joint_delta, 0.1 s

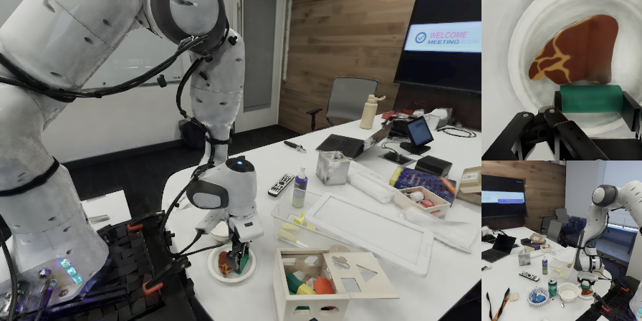R joints -9 48 6 -139 33 189 17, 396 -66 26, 0 0 -100, 83 55 0, 60. Camera 133 -493 636, 46 76 -46, 85 -52 0

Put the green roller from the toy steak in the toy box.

R528416481445513466507460
